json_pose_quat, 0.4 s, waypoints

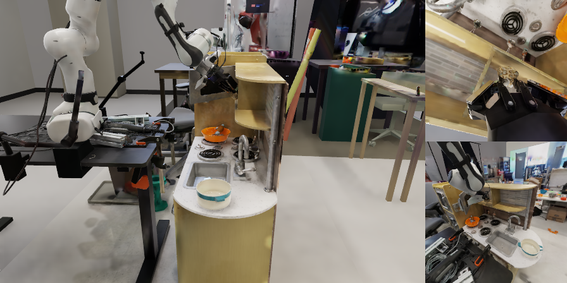R 663 164 308, 77 4 -63, -33 88 -35, 32. Camera 664 -1162 564, -8 93 -35, 100 9 0
{"arm": {"position": [0.663, 0.164, 0.308], "rotation": [0.420, -0.232, 0.873, -0.087], "gripper": 0.032}}

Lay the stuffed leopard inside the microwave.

{"arm": {"position": [0.700, 0.189, 0.288], "rotation": [0.441, -0.192, 0.877, -0.022], "gripper": 0.000}}
